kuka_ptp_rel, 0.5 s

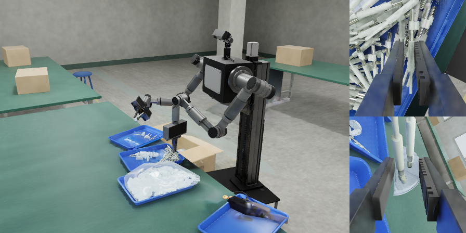R joints 122 -74 -91 -65 89 68 -135, 534 -175 165, 49 85 -19, 54 -13 83, 19. L joints -117 -106 146 -91 -15 117 0, 374 103 40, 3 -2 -100, -89 -46 -2, 8. Camera 942 1677 864, -32 -88 -34, -94 34 0

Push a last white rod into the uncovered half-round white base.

R: GRIP(0.0)
L: PTP_REL {A1 -0.69, A2 -0.53, A3 0.03, A4 1.02, A5 -0.51, A6 0.53, A7 -0.16}
L: GRIP(0.0)
